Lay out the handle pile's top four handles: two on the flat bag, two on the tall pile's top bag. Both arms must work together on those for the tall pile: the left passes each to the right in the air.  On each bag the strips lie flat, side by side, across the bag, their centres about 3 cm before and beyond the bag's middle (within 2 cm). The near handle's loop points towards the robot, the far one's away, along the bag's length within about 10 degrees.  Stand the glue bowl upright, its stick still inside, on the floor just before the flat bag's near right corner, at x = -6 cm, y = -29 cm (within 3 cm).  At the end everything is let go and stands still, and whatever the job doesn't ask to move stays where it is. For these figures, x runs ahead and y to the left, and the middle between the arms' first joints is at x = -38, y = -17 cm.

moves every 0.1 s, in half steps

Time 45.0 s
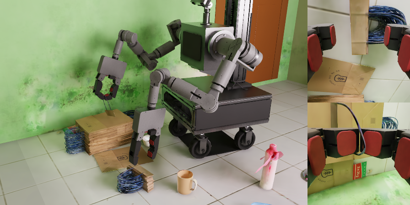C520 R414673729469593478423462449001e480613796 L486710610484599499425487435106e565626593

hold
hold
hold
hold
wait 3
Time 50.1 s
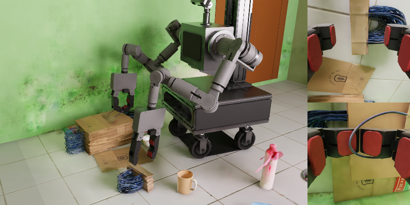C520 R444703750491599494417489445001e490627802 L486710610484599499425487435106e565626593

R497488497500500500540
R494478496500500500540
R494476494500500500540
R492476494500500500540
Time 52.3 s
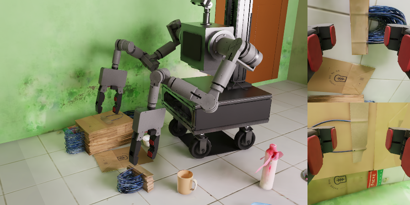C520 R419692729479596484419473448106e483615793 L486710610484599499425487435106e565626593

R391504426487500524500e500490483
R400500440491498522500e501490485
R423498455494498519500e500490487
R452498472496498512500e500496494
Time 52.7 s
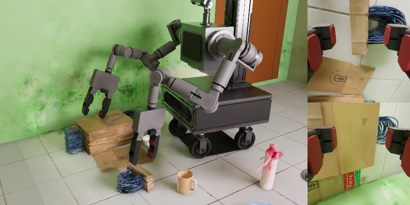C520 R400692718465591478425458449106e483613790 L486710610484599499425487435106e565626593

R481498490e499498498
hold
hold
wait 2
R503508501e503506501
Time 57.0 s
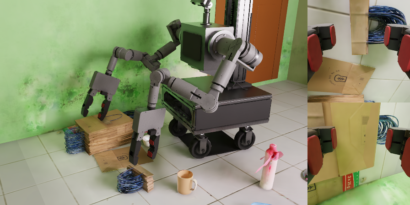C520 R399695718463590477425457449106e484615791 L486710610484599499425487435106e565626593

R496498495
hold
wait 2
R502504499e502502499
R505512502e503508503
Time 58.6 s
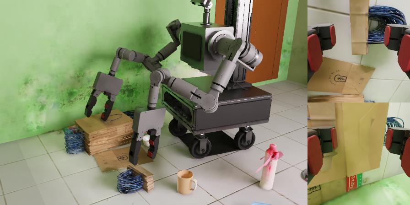C520 R405697721464590477426457448106e486620795 L486710610484599499425487435106e565626593

R502502506
hold
hold
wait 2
R499494498e497496499
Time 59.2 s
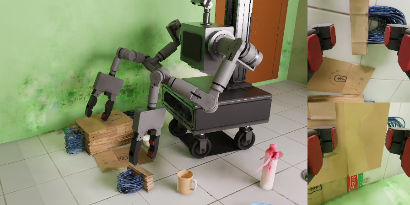C520 R405697721464590477425457449106e487621795 L486710610484599499425487435106e565626593

R499482496e494490496
R497480497e494490494
R497490499e497494497
hold
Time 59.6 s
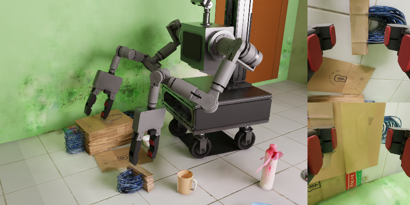C520 R404694721464590477426457449106e486619794 L486710610484599499425487435106e565626593

hold
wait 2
R494504494e497492492
R474508480e492476477
R460510472e489462468
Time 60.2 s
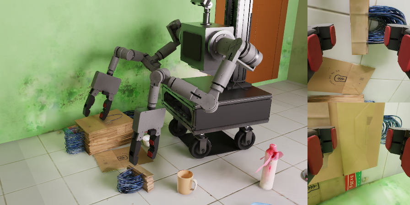C520 R401696719464591478425458449106e485617792 L486710610484599499425487435106e565626593

R465504474e491466474
R485500486e496484489
R497500497
hold
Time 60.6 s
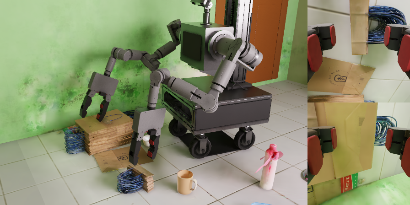C520 R398696716464590477425457449106e484613790 L486710610484599499425487435106e565626593

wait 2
R503502501e500502500
R506508504e504508505
R506508506e504510505
R504506505e501504504
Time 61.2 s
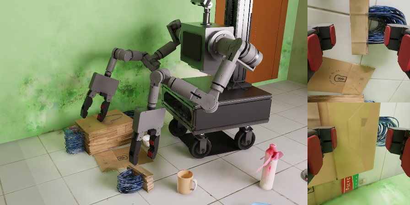C520 R399697717464590477426457449106e484614790 L486710610484599499425487435106e565626593

hold
hold
hold
hold
R513500506e503510508
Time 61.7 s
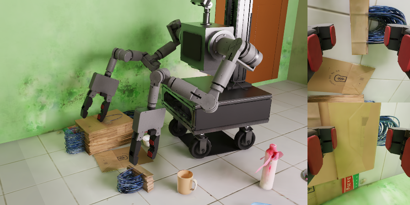C520 R399697717464590477425457449106e484615791 L486710610484599499425487435106e565626593

R535500521e511532526
R539502531e514536529
R517502519e507518514
R502500506
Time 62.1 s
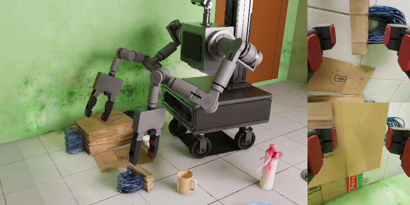C520 R405697721464590477426457449106e486620795 L486710610484599499425487436106e565626593

hold
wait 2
R503492501e497496499
R508474504501500497500e492486494
R508470506e488482491
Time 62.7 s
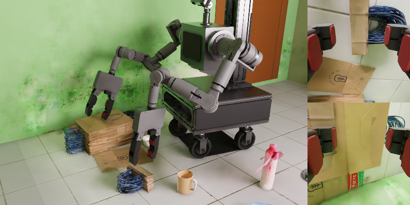C520 R405694722465591478425459449106e486619795 L486710610484599499425487436106e565626593

R501482504e494490496
hold
hold
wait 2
R520510520507502491500e493484487
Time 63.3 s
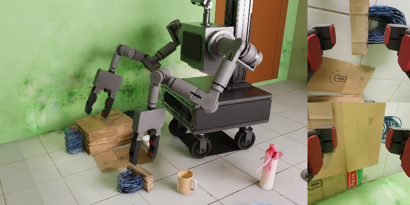C520 R406693723466592479424460448106e485617794 L486710610484599499425487436106e565626593

R570524560522502471500e483456470
R614522587531502455500e477436459
R603502569525500462500e482444466
R548494528509500484500e493474486
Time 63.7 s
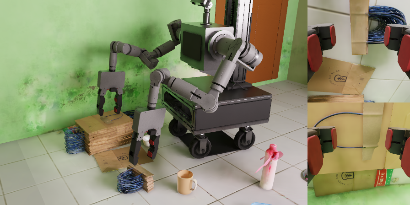C520 R424696737489599496417488445106e481608788 L486710610484599499425487436106e565626593

R510498503
hold
hold
hold
R501508502e500500500
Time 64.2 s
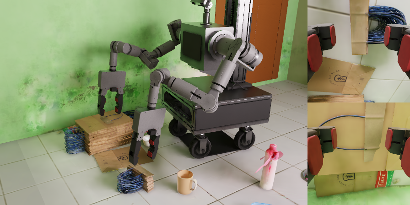C520 R425696737490599495417489445106e481609788 L486710610484599499425487436106e565626593

R502526506e504512505
R503530508e506514506
R502516506e503506501
R501504502
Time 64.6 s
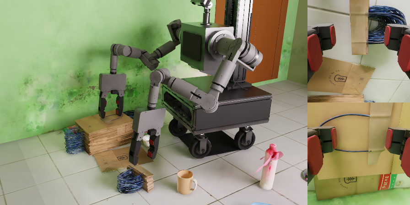C520 R426701738490599495417489445106e482611790 L486710610484599499425487436106e565626593

hold
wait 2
R508500504e501502502
R526498514499498498500e507520514
R538498525e512534523
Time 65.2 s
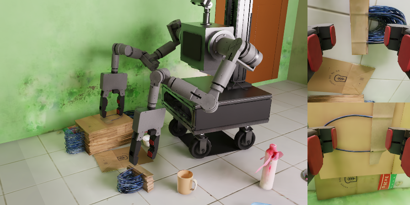C520 R429700739490599495418489444106e483614791 L486710610484599499425487436106e565626593

R530500525e511528519
R514502514e505512509
R503500503
hold
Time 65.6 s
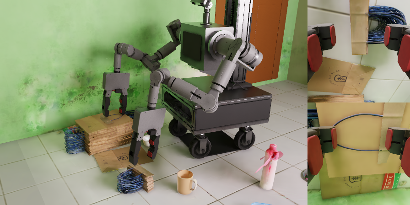C520 R432700742490599495418489444106e484616793 L486710610484599499425487436106e565626593

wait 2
R492498494e497490491
R477492483e489472481
R472488480e488468479
R485492488e494482489
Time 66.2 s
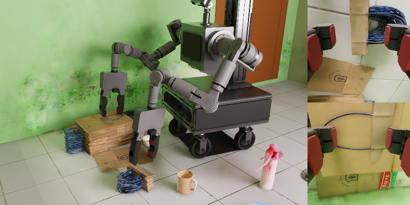C520 R427698739490599495418489445106e483613791 L486710610484599499425487436106e565626593

R499498496
hold
hold
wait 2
R497506499e501498496
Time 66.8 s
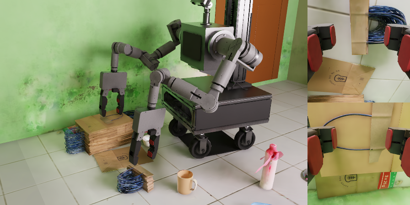C520 R427698739490599495418489444106e483612791 L486710610484599499425487436106e565626593

R492516496e502498493
R492520496e502498495
R495510498e501498497
hold
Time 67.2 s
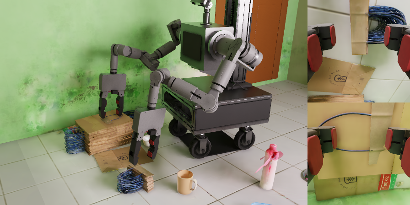C520 R426701739490599495417489445106e483613790 L486710610484599499425487436106e565626593

hold
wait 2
R510500505e505510502
R528500518e512528515
R531502523e513530519
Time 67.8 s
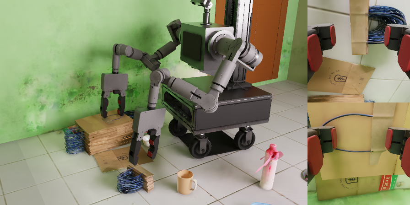C520 R430701740490599495418489444106e484616791 L486710610484599499425487436106e565626593

R515502514e506514511
R504502505
hold
hold
hold
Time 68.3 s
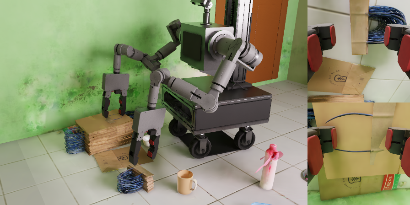C520 R431701742490599495418489444106e485617792 L486710610484599499425487436106e565626593

R497472497e492484490
R492418490e477454478
R490406491e476446479
R496452495e488472489
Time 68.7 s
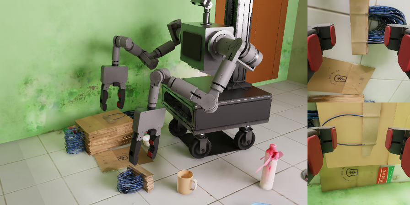C520 R429688740489599495418488444106e481610790 L486710610484599499425487436106e565626593

R500488500
hold
hold
hold
R504500494500498500500e501502497
